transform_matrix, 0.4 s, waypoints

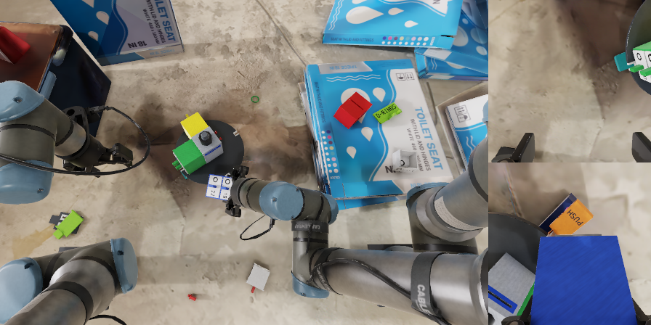R 247 46 200, 27 39 -88, -96 18 -22, 73. L 282 355 291, -5 -9 -99, 25 -97 8, 87. Camera 75 7 945, 33 -1 -94, -1 -100 1
right matrix: -0.075 -0.959 0.273 0.247 -0.904 0.181 0.387 0.046 -0.421 -0.218 -0.881 0.200; gripper: 0.073
left matrix: 0.967 0.249 -0.051 0.282 0.243 -0.965 -0.095 0.355 -0.073 0.079 -0.994 0.291; gripper: 0.087

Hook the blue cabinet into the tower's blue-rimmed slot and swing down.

right matrix: 0.222 -0.940 0.260 0.256 -0.937 -0.132 0.323 0.045 -0.269 -0.315 -0.910 0.202; gripper: 0.032
left matrix: 0.967 0.249 -0.051 0.282 0.243 -0.965 -0.094 0.355 -0.073 0.079 -0.994 0.291; gripper: 0.088
